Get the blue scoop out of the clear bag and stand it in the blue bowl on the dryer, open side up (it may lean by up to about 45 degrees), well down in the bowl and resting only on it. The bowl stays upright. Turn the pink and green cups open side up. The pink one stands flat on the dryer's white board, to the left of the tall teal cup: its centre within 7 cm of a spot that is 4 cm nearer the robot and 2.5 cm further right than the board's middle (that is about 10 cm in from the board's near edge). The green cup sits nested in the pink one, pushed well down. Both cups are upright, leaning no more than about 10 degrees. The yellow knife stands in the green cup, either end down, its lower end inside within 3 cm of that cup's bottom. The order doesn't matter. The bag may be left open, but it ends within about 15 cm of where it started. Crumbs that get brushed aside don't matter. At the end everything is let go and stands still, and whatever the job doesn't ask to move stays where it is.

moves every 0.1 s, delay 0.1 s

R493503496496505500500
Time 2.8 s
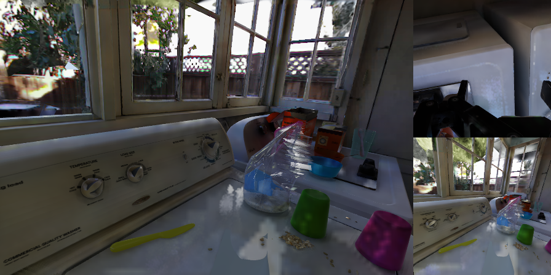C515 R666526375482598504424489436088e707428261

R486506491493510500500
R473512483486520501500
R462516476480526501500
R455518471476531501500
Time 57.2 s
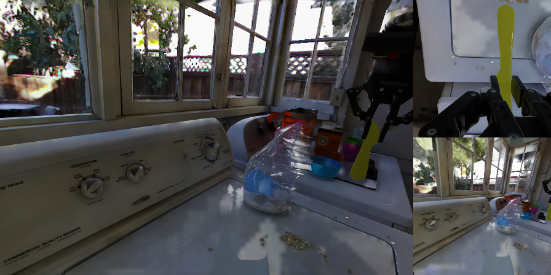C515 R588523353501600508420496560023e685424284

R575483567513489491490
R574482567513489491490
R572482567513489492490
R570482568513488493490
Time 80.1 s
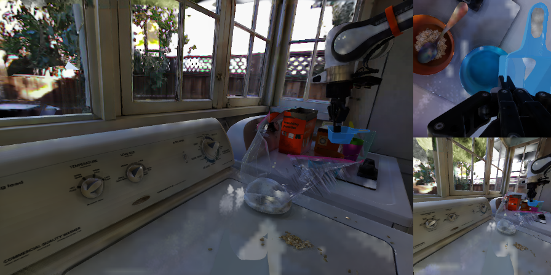C515 R623537431517598494478498403002e659447328

R491517520499496502498
R488510516500496503498
R486501511500496504498
R486495507500495504498
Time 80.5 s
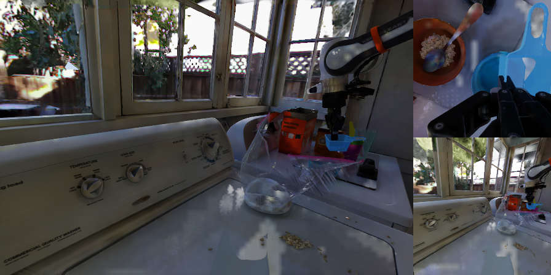C515 R625545437520598493477498403002e658453333

R486492505500495505498
R487491504500495505498
R487492503500496504498
R487493502500496504498
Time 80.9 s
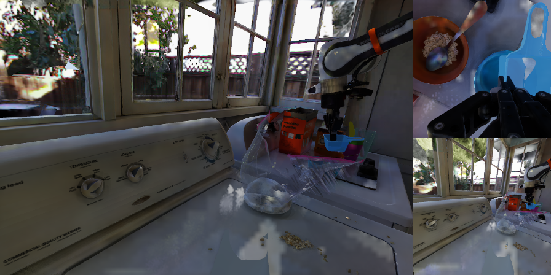C515 R625545438520598494478498403002e657454334

R488494501499497504498
R489497499499498504498
R492499498499499503498
R495501499
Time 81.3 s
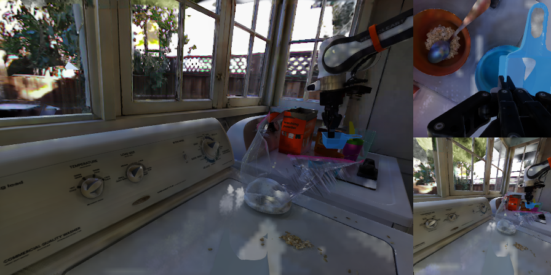C515 R622543438518598495481498402002e657454334

R498502499
hold
hold
hold
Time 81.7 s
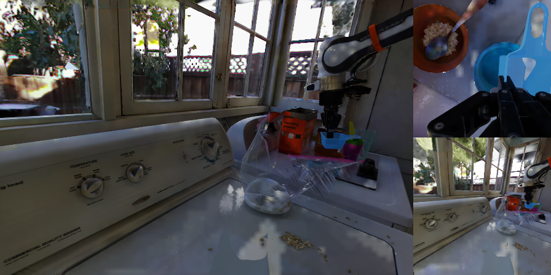C515 R622543438517598494481497402002e657455334

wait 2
R497508502
R494517504
R493526504
R493531506
R495533507
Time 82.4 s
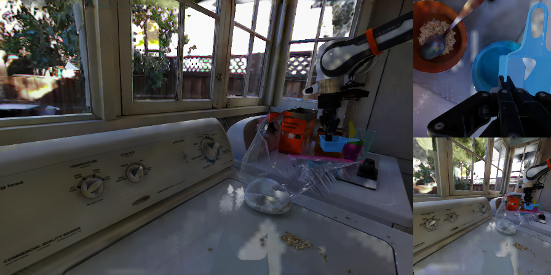C515 R621547438517598493481496402002e657456335

R497532506
R497530505
R498529504
R499527503
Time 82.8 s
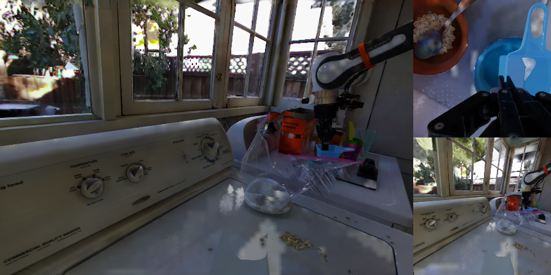C515 R620557439517598492482496402002e655460338

R499526502
R500522501
R500519500
R500515500
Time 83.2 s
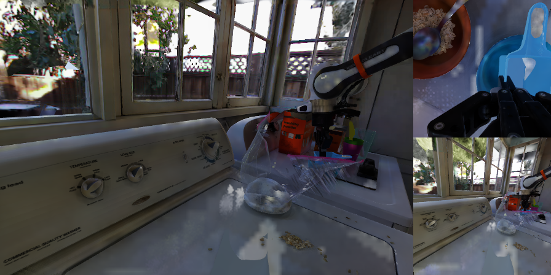C515 R620564439517598493482496402002e654463339

R500513499
R500508499
R500505499
R499503499502502501520
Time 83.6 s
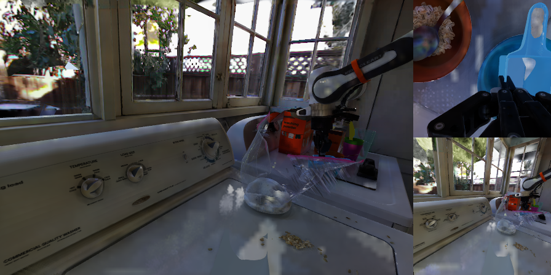C515 R620567440517598493482496402002e654464340

R499502499502502501520
R500502499502502501518
R501502498501502501509
R501500497
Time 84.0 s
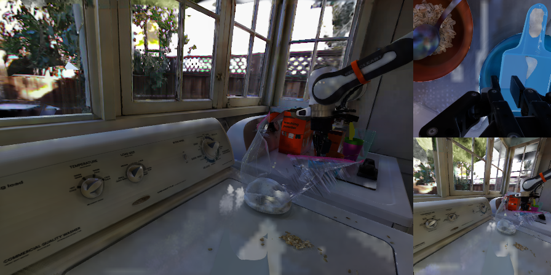C515 R619568440516598494482497402022e654464340

R501498497
R500496497
R500496497
R500496498
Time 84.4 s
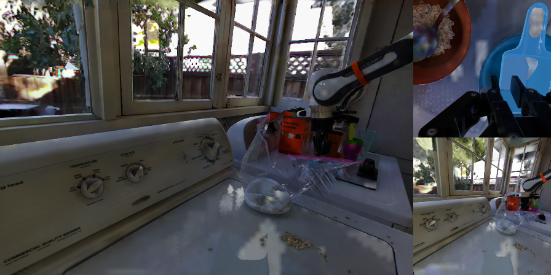C515 R619569440516599494480497402022e654464340

R501498499
hold
hold
hold
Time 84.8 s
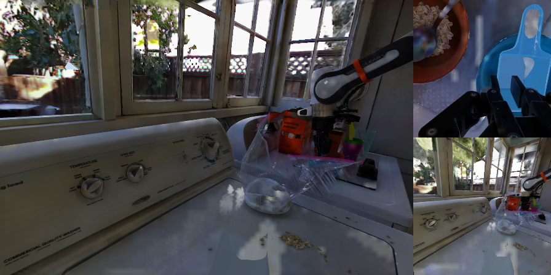C515 R619568439516599494480497402022e654463339

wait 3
R498488502
R496476503
R496460501500499500506
R498446498500499499506
R510440488499499499528
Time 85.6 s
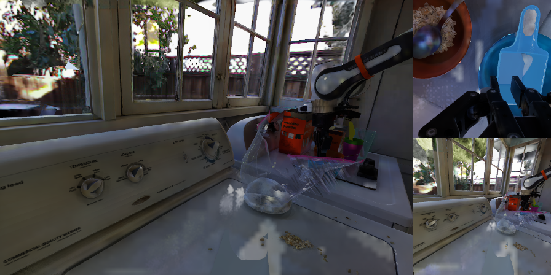C515 R619562440515599495480498402026e655461338

R522439479499499498522
R531444472498499498540
R539449468498498497532
R539458469498498497535
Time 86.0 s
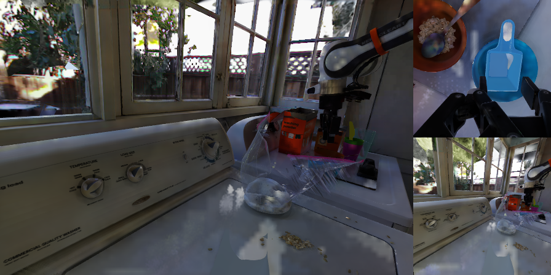C515 R621545437513599495479498402052e659452332

R537465472498497496527
R530475477498497496523
R524482482499497496515
R518490488499497496506
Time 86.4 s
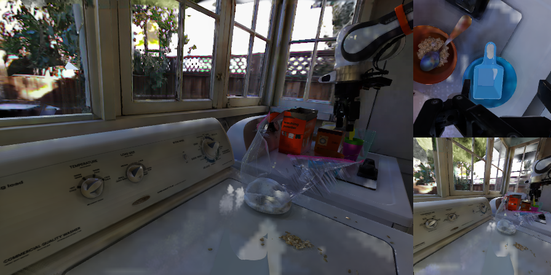C515 R629535430513599494478497402085e664443325

R514495493499497496500
R512498497499497496500
R510498499500497496500
R510498500500497497500
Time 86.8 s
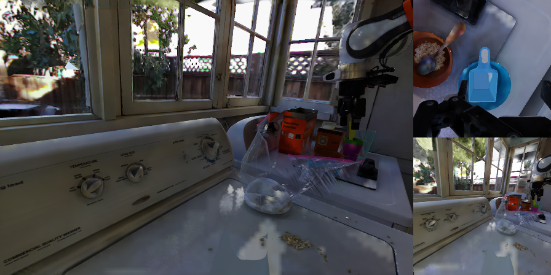C515 R630533428513599494478497402088e665441323

R509497501500497497500
R508496500500497497500
R505497500
R502498499
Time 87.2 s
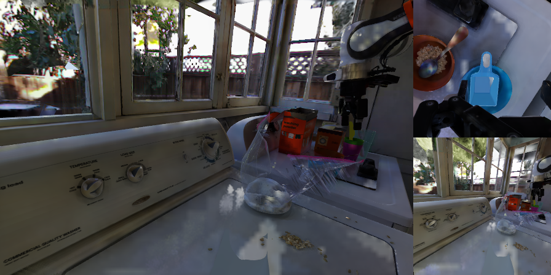C515 R632533428515599494480497402088e665441323

R500499498
hold
hold
hold
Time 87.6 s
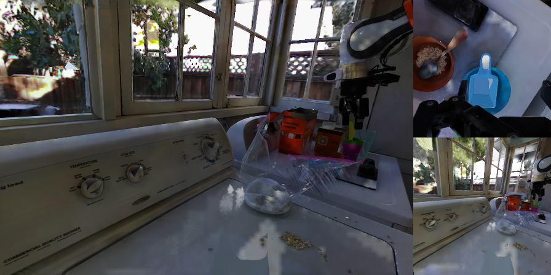C515 R633533428516598494481497402088e665441323

hold
hold
hold
hold
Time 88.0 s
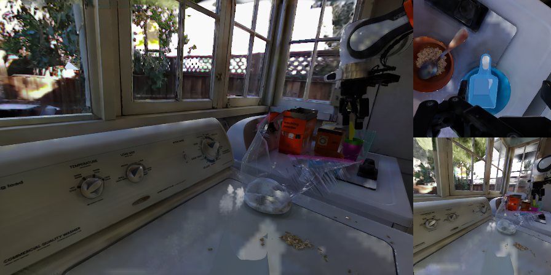C515 R633533428517598494481497402088e665441323

hold
hold
hold
hold
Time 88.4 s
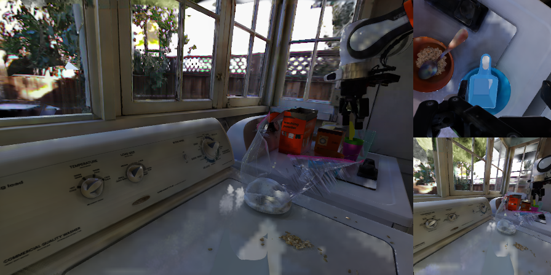C515 R633533428517598494481497402088e665441323

hold
hold
hold
hold
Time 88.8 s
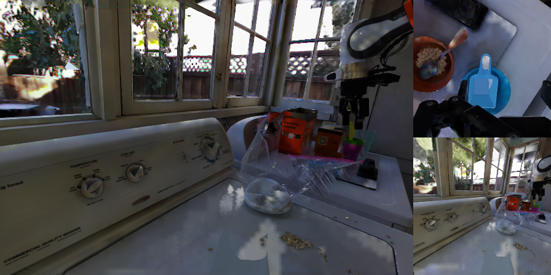C515 R633533428517598494481497402088e665441323

done
